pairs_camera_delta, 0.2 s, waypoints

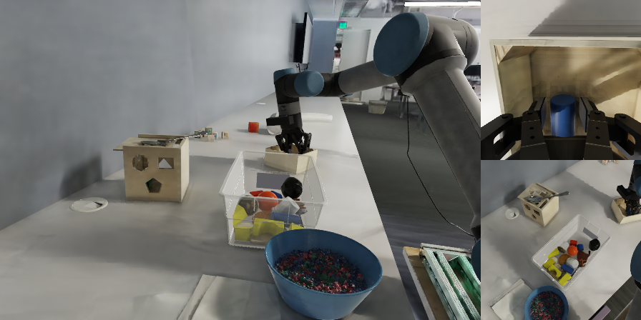R 195 -9 1152, 17 96 22, -75 -2 67, 37. Camera 350, 5 -96 -29

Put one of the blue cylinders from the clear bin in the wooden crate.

position x=+0 y=-15 z=-4 rotation rx=+0.1 ry=+0.0 rz=+0.1 grip=-1
